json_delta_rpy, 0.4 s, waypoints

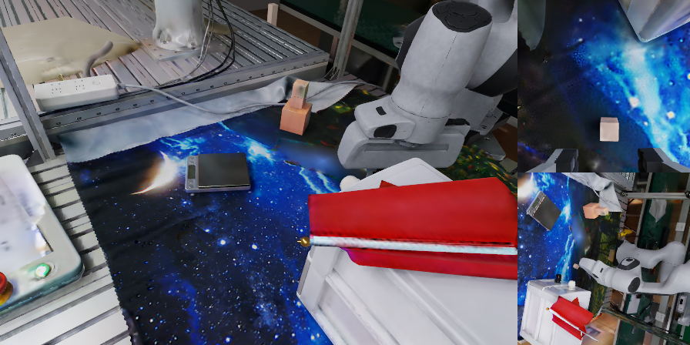R 382 91 69, -2 -1 -100, 88 -48 -1, 42. Camera 841 307 453, -45 -60 -66, -83 56 6

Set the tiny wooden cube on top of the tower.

{"arm": {"position": {"x": 1.8, "y": 0.5, "z": -50.9}, "rotation": {"roll": 0.6, "pitch": -0.3, "yaw": -1.5}}}
